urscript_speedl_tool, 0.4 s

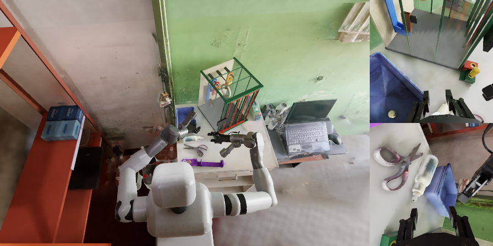R 156 1137 586, -82 47 31, -39 -87 29, 53. L 67 1110 653, 59 58 56, 74 -12 -66, 29. Camera 1241, -1 85 52, 100 1 0

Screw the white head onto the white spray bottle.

speedl(in_tool([0.005, 0.006, 0.014, 0.08, 0.07, -0.29]), a=5) # right
rq_move(66) # right
speedl(in_tool([-0.011, -0.023, -0.001, 0.08, -0.07, -0.03]), a=5) # left
rq_move(149) # left
